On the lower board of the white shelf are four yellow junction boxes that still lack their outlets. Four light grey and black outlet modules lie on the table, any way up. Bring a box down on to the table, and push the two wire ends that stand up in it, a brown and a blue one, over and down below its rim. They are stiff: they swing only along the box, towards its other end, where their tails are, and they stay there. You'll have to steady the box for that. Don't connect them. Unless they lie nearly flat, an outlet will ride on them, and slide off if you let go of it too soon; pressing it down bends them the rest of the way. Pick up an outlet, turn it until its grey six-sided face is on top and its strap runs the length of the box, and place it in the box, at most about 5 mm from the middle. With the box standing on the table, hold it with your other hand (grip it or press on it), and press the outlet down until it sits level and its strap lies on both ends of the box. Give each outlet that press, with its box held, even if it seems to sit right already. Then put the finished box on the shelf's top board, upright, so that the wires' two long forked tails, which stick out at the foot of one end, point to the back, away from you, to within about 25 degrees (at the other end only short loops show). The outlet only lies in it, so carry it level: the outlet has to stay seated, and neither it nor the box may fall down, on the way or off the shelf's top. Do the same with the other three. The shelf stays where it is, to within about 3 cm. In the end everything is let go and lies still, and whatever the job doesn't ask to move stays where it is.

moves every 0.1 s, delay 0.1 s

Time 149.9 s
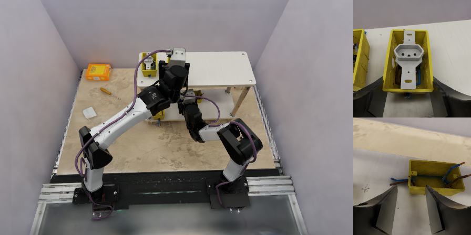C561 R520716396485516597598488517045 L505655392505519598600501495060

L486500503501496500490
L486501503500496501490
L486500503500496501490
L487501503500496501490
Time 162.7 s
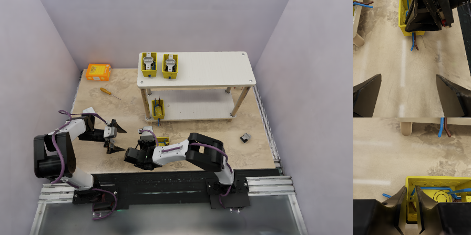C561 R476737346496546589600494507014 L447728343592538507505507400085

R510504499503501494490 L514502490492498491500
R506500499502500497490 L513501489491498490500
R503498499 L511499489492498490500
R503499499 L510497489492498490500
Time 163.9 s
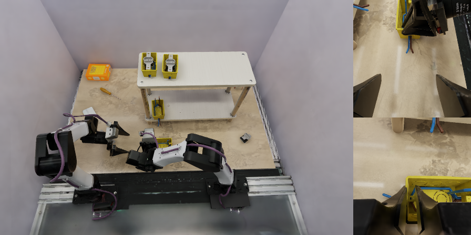C561 R479739346500543590599488506014 L451730340595532507507499400085

L500498500
L499498501
L499498501
hold
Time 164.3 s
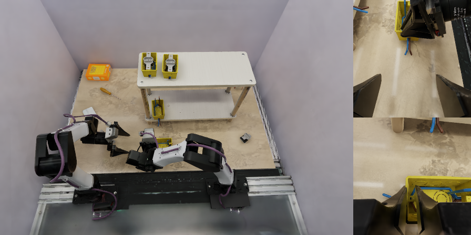C561 R479739346500543590599488506014 L451729340595530507508498400085

hold
hold
L499502500
L499502500
L499502500
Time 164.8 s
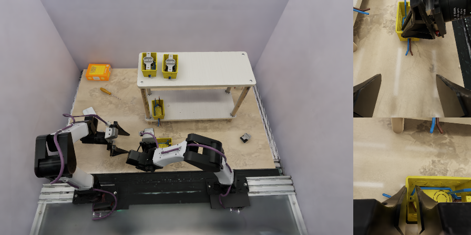C561 R479739346500543590599488506014 L451729340595530507508500400085

L499502500
L499502500
L499502500
R500501500500500500529 L503501504501500500500
R500501499500500500529 L508501508503499499500
R500501500500500500526 L513501509503499498500
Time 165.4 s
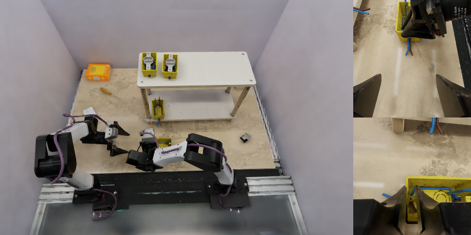C561 R479738346499543590599488506027 L452729340595530507508499400085

L517500509503499497500
R503489497500501498500 L518497511503499496500
R507476494501501496500 L519496511503499496500
R504466492504500498500 L520495510503500496500
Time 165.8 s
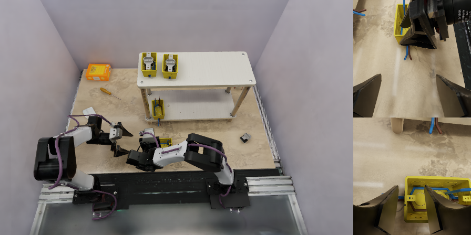C561 R480738346500544590599486507041 L456731340595530507508498400085

R496457493507498503500 L520495509503500495500
R500452495511497507500 L518495509504500496500
R508451496513497507500 L516496509503499496500
R515459498513498505500 L513495509504499497500
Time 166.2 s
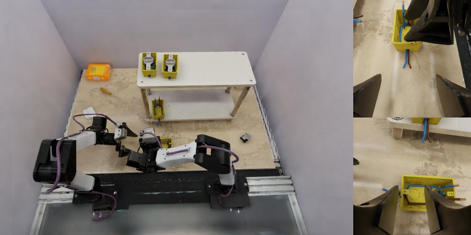C561 R482727343497540591599487510041 L461732340596529506508497400085

R524469501512499504500 L513495510504499497500
R530479503511501505500 L512496510504499498500
R534487504510502505500 L512497509504499498500
R534494505509503507500 L511498509504499498500
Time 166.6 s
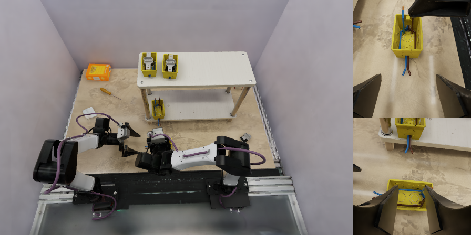C561 R491719342493532595599489511041 L465732340596526506508496400085

R533501505508503508500 L510500508504498499500
R534508505506503507500 L509501509504498499500
R524506506505503506500 L507502509504498500500
R515507507503503507500 L506505510504498500500
